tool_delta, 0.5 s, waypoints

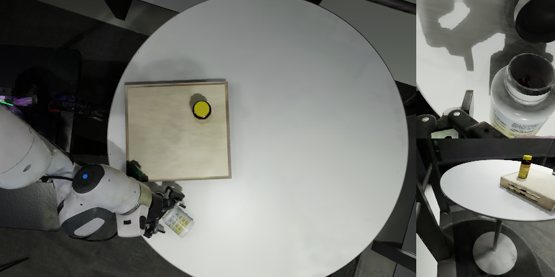R -101 965 -165, 43 82 -37, 64 1 77, 88. Camera 996, 0 100 7, 100 0 0

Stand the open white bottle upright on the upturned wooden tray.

R493502507499500501456
